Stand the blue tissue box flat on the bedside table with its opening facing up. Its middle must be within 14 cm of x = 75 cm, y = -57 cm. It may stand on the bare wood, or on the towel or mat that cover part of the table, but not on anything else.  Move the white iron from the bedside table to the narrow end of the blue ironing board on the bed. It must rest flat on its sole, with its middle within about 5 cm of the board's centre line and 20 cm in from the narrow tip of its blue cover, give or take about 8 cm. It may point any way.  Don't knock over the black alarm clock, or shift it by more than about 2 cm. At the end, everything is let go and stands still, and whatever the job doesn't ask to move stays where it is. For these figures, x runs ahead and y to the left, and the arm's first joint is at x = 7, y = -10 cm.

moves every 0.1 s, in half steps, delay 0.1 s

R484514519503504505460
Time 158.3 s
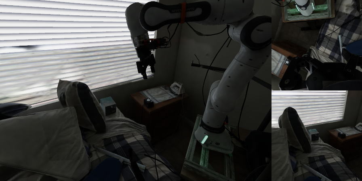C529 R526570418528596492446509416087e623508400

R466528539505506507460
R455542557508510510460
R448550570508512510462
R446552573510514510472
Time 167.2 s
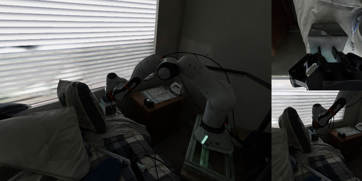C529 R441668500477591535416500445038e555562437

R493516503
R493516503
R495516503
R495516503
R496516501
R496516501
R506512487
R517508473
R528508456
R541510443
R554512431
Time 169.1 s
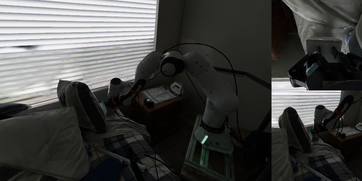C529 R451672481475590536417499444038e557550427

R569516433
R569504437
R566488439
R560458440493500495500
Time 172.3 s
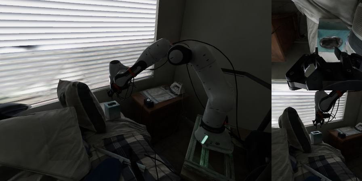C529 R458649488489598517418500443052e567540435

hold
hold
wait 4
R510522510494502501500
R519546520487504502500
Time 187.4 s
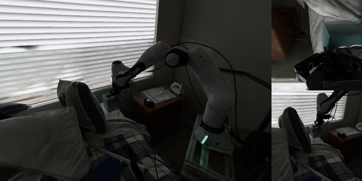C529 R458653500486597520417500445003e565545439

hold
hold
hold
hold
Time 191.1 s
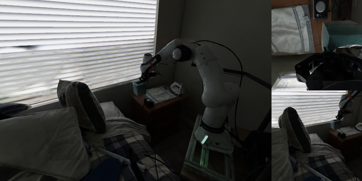C529 R527653572492597523409503458003e590545464

R539536588499498508497
R539544587499498508497
R537552586499498508497
R532566581499496508497
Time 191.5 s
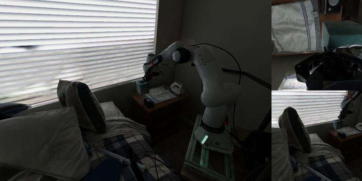C529 R537657582493597524409503459003e593551470

R525578574499496508497
R516588566499496508497
R508590556499496508497
R500576547499496508497
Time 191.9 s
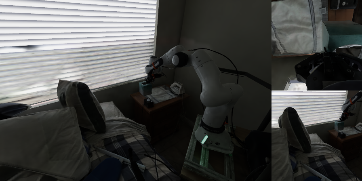C529 R543667590493597523409503460003e594560474

R493566539501494508497
R490556535501494508497
R490550533501496508497
R490544531501496508497
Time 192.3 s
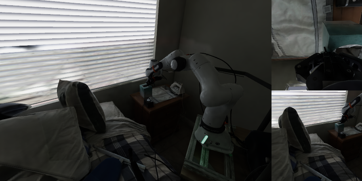C529 R544674592493597523409503459003e594567477

R491540527500496510497
R492536523501496508497
R490534521501496508497
R488532518501496508497
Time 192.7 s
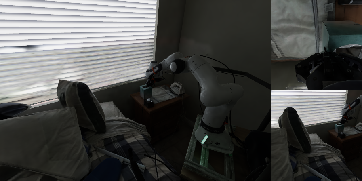C529 R545679593493597523409503459003e594572478

R488532518501496508497
R489530516501496508497
R489526516501496508497
R489520516501496508497
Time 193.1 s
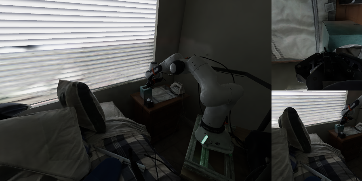C529 R545681594493597522409503459003e594573479

R489516516501496508497
R489514516501496508497
R489514514501496508497
R492514513501496508497
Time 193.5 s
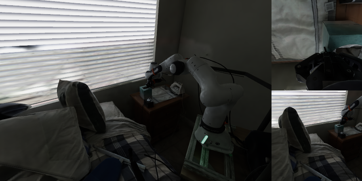C529 R544681594492597522409502459003e594575479

R494510511501498506497
R495508507
R495506503
R496506499
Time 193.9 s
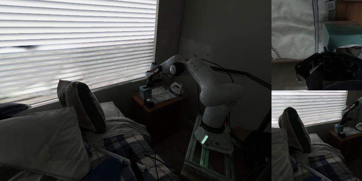C529 R544682596489597522409499458003e595577480

R498504498
R499504496
R499504496
R499504496
R499504496
R499502496
R499502496
R499502496
R499502496
R501502496
R501502496
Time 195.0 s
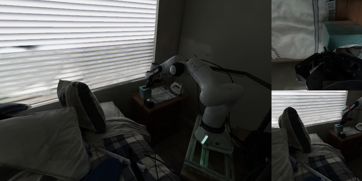C529 R543682596489597523409499458003e595578480

R501502496500500498540
R501502496500500498540
R503502496500500498540
R506492503500500498534
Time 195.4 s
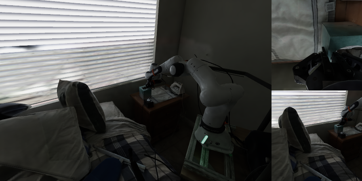C529 R542685595489597522410499457028e594578480

R509484508502502498525
R509480508502502498516
R509482508500502498508
R506484503
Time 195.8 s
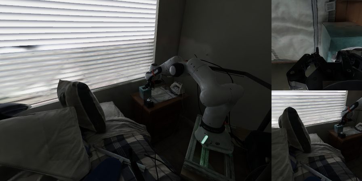C529 R543684596489597523410500457049e594578480

R504490499
R503496496
R503502494
R501502494
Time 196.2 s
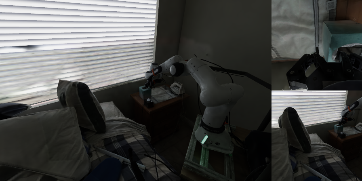C529 R543682596489597523410500457049e594577480

R501502496
hold
hold
hold
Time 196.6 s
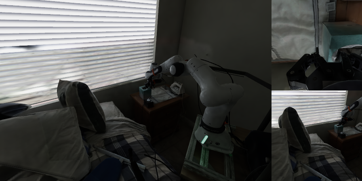C529 R543683596489597522409500458049e594577480

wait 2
R503472494
R506446487
R510422479
R516410470
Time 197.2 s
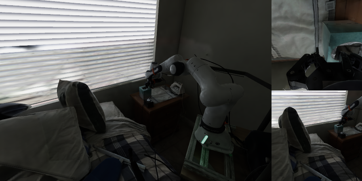C529 R543678596489597524409500458049e594573479

R530412459501506486500
R544418449500512476500
R553426443502518466500
R554430439503522460500
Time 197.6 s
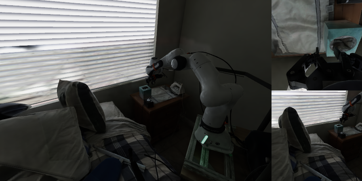C529 R548663592502597525407511464049e592560473

R558434440506522456526
R558436442506524456526
R559436444506524456523
R559436446506524456514
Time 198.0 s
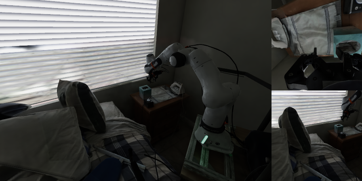C529 R555653586524594526408530475069e587552467

R556438449506522456506
R554438451506522456500
R551440453508520457500
R549440456508520457500
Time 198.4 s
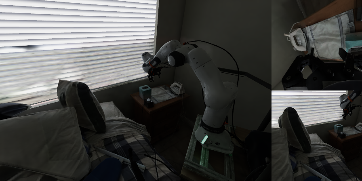C529 R566641578551583523417554490074e581548460

R546440458508520457500
R544440459506520456500
R541440463506520456500
R538440468506520458500
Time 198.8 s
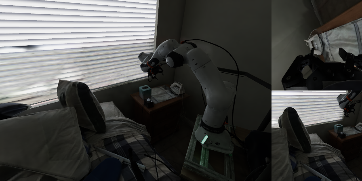C529 R574632570569570518429570501074e578547457

R521464486505512471500
R504488503503504482500
R494508513502498490500
R489516516501496494500
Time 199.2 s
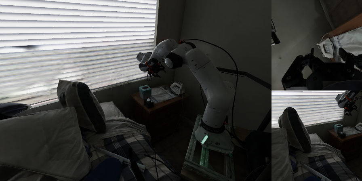C529 R578625567578561514438578507074e575548455

R487518518501494496500
R485516516500494498500
R485514514
R490512512
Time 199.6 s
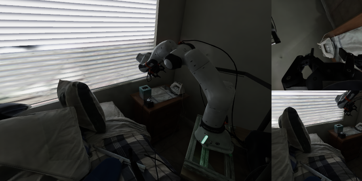C529 R577626568579560515439579507074e575549455

R492506509
R497502506
hold
hold
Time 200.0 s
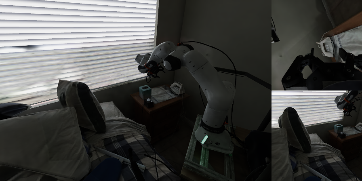C529 R576627569579559516439579507074e574551456

hold
hold
hold
hold
hold
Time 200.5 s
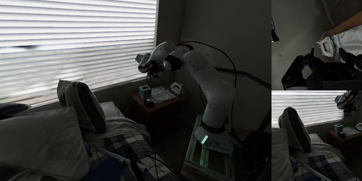C529 R576627569579560516439579506074e574551456

R499500496
R499500496
R499500496
R501498496
